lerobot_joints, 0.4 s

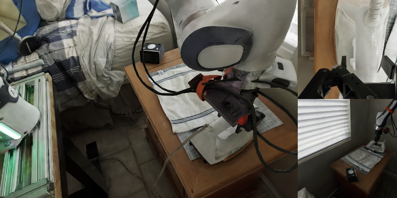R joints -31 43 4 -107 -6 149 -27, 564 -282 102, 0 0 -100, -8 100 0, 62. Camera 293 -495 557, 18 66 -73, 91 -40 -14
{"j1.pos": -30.6, "j2.pos": 42.6, "j3.pos": 3.9, "j4.pos": -106.5, "j5.pos": -5.7, "j6.pos": 149.2, "j7.pos": -26.6, "grip.pos": 71}

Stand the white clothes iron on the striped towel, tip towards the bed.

{"j1.pos": -30.6, "j2.pos": 42.8, "j3.pos": 3.9, "j4.pos": -106.3, "j5.pos": -5.7, "j6.pos": 149.2, "j7.pos": -26.6, "grip.pos": 66}
